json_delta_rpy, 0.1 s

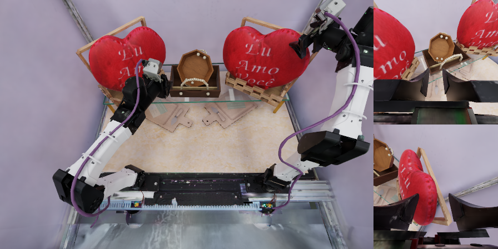R 451 -358 473, 87 46 -17, 48 -71 51, 83. L 358 154 342, 91 -41 -11, -41 -91 1, 35. Camera -135 38 863, 48 4 -88, 2 -100 -4

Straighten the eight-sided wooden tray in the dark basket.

{"right": {"position": {"x": -9.1, "y": 10.5, "z": -1.0}, "rotation": {"roll": 0.7, "pitch": 1.2, "yaw": 0.0}, "grip": 0.94}, "left": {"grip": 0.38}}
